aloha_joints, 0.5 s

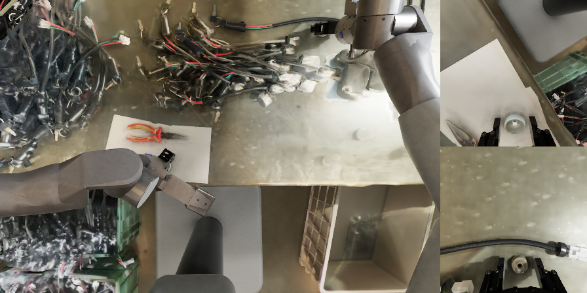R joints 78 34 -100 -44 106 45 -15, 644 -336 19, 41 0 -91, -2 -100 0, 42. L joints -91 31 117 -115 -17 47 -53, 295 81 18, 0 0 -100, -84 53 0, 40. Camera 316 -66 699, 4 1 -100, -2 -100 -1
[-1.584, 0.538, 2.036, -2.009, -0.290, 0.823, -0.932, 0.58, 1.359, 0.591, -1.739, -0.771, 1.850, 0.786, -0.254, 0.60]

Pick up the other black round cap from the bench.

[-1.596, 0.542, 2.031, -2.017, -0.294, 0.826, -0.941, 0.58, 1.354, 0.590, -1.737, -0.772, 1.860, 0.782, -0.268, 0.21]
